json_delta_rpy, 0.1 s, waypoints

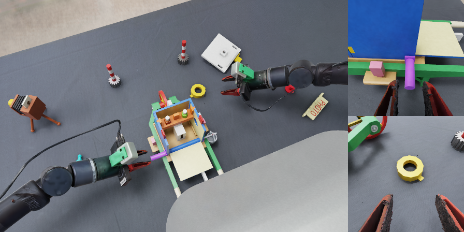R 488 -252 69, 48 67 -57, 82 -57 2, 41. L 359 85 104, -2 -87 -48, -100 3 0, 24. Camera 169 79 783, 37 -16 -91, -40 -92 0

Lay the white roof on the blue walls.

{"right": {"position": {"x": 37.1, "y": -27.9, "z": -6.9}, "rotation": {"roll": 3.6, "pitch": -3.8, "yaw": -9.2}, "grip": 0.44}, "left": {"position": {"x": 0.1, "y": 0.1, "z": -0.1}, "rotation": {"roll": 0.5, "pitch": 0.1, "yaw": -0.3}, "grip": 0.26}}
